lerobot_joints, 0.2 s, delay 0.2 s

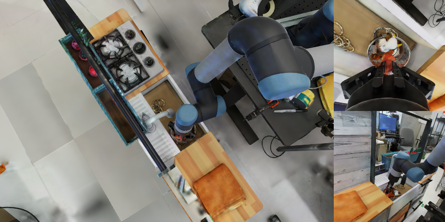R joints -191 -30 100 -167 -80 138, 644 51 76, 13 15 -98, -53 85 6, 19. Camera 750 94 1411, -8 -13 -99, -85 52 0
{"j1.pos": -191.3, "j2.pos": -29.6, "j3.pos": 100.4, "j4.pos": -166.6, "j5.pos": -80.0, "j6.pos": 137.6, "grip.pos": 22}

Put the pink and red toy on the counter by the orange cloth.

{"j1.pos": -191.4, "j2.pos": -33.6, "j3.pos": 102.0, "j4.pos": -164.4, "j5.pos": -80.0, "j6.pos": 137.5, "grip.pos": 1}
